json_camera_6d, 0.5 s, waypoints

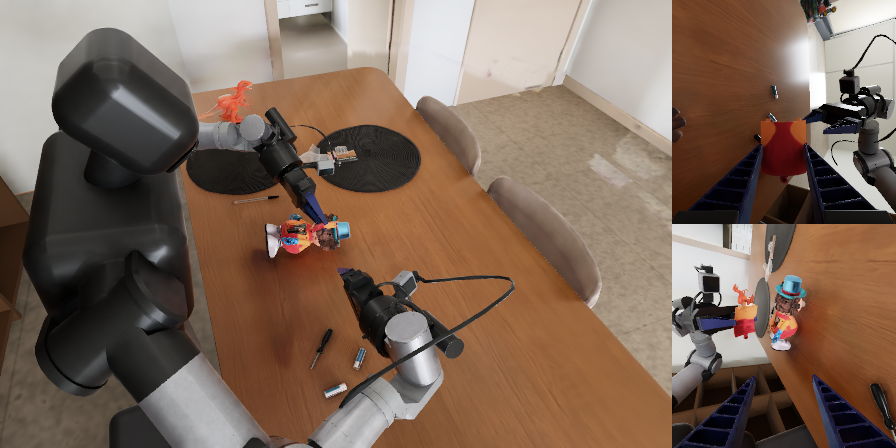R 21 125 919, -31 -33 89, 34 84 43, 61. L -28 -1 1022, 61 78 -17, 10 -29 -95, 45. Camera 931, -1 -70 -72
{"right": {"position": [0.021, 0.125, 0.919], "rotation": [0.886, -0.440, 0.150, 0.342, 0.835, 0.430], "gripper": 0.061}, "left": {"position": [-0.028, -0.001, 1.022], "rotation": [0.786, -0.563, 0.255, 0.104, -0.286, -0.953], "gripper": 0.045}}

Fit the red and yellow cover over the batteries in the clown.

{"right": {"position": [0.008, 0.172, 0.921], "rotation": [0.659, -0.684, 0.312, 0.703, 0.708, 0.067], "gripper": 0.062}, "left": {"position": [-0.071, -0.033, 1.071], "rotation": [0.875, -0.484, 0.037, 0.129, 0.158, -0.979], "gripper": 0.035}}
